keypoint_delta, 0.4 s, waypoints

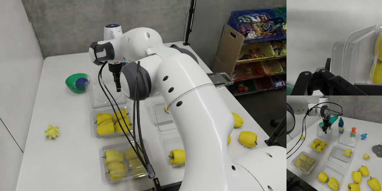R -141 709 882, -2 100 -1, 26 -1 -97, 87. Camera 860, 0 66 75, 100 0 0

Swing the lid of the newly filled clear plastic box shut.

R504483481510507492508492482
